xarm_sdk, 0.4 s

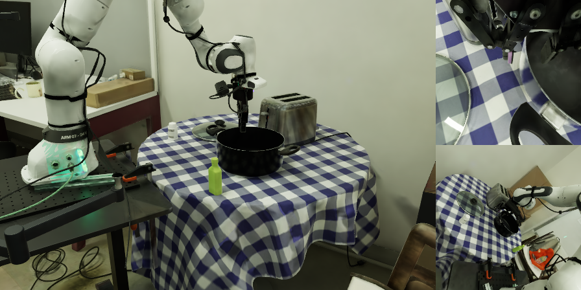R 621 -25 102, -1 0 -100, -45 -89 0, 46. Camera -207 -1185 609, 49 79 -38, 85 -53 0
arm.set_servo_cartesian([620.6, -25.0, 102.3, 179.9, 0.4, -27.0])
arm.set_gripper_position(448)

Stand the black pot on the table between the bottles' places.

arm.set_servo_cartesian([629.8, -26.2, 93.3, 179.7, 0.3, -26.9])
arm.set_gripper_position(444)
